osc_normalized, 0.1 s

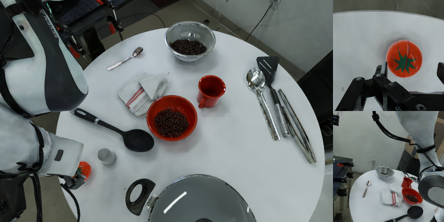R 565 -390 51, -2 0 -100, -99 17 2, 70. Camera 812 -285 579, -30 34 -89, 75 67 0

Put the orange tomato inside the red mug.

[0.000, 0.000, -0.011, 0.000, 0.000, 0.000, -0.68]
